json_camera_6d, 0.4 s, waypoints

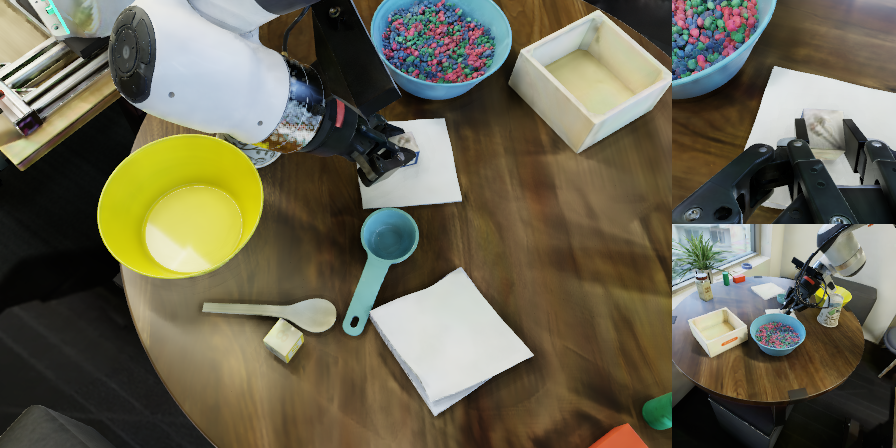R 74 -93 700, 68 11 73, 33 84 -43, 30. Camera 615, 0 -45 -89
{"arm": {"position": [0.074, -0.093, 0.700], "rotation": [0.657, -0.533, -0.534, 0.331, 0.840, -0.431], "gripper": 0.030}}

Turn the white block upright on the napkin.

{"arm": {"position": [0.075, -0.106, 0.666], "rotation": [0.669, -0.561, -0.489, 0.377, 0.822, -0.427], "gripper": 0.000}}
